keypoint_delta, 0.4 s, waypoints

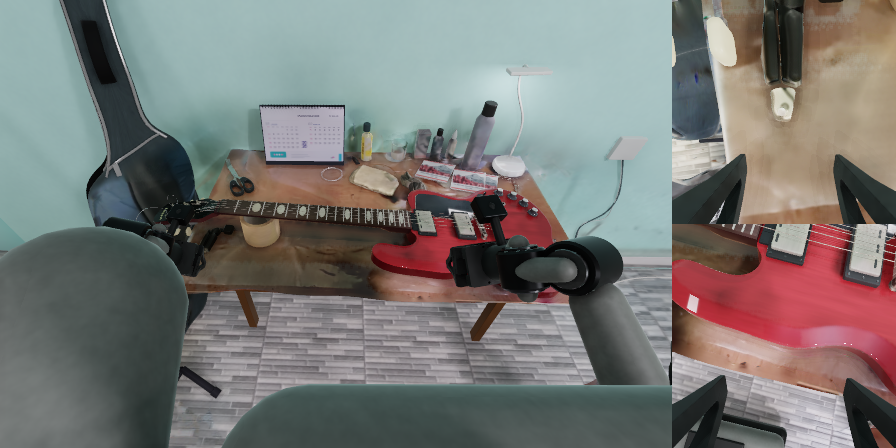R 248 493 380, -12 77 63, 98 0 19, 72. L -332 608 465, 7 88 48, 99 1 -17, 55. Base. Camera 642, 0 72 69, 100 0 0

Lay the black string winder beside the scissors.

R500500500496500499504500501 L516492501480484544466481513 B500500500
